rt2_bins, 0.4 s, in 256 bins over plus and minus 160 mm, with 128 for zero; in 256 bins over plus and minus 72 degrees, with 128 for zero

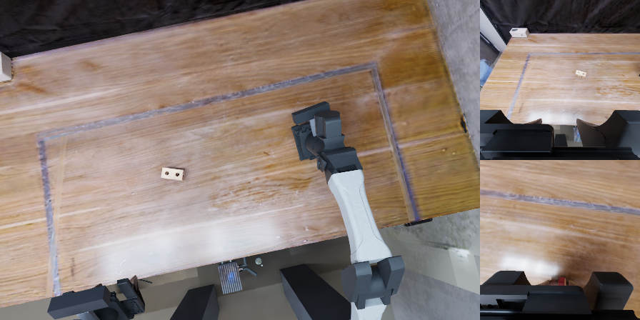R 569 -271 18, 50 7 -86, 15 -99 0, 41. L 328 253 220, 72 1 -69, 1 -100 -1, 74. Camera 433 -41 959, 14 -3 -99, -21 -98 0

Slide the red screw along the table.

0 128 128 128 128 128 128 255 128 128 128 128 128 128 0
